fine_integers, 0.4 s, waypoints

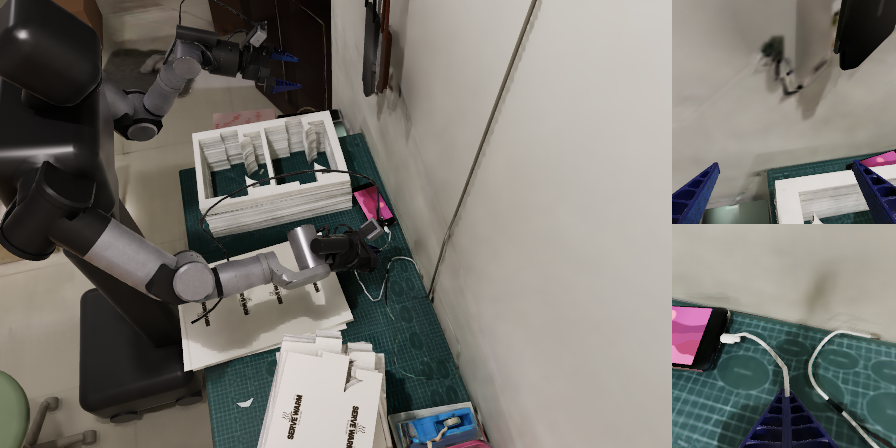R 642 -237 54, 74 26 -62, 30 -95 -5, 2. L 537 212 310, 95 -16 -27, -16 -99 1, 103. Camera 366 -827 1201, 14 52 -84, 96 -26 0
64240,-23734,5372,-26524,-3701,-12791,223,53709,21225,31020,24118,-1826,18305,10340

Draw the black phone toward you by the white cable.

64126,-25368,5451,-26764,-5385,-13279,0,53709,21225,31020,24118,-1826,18305,10340
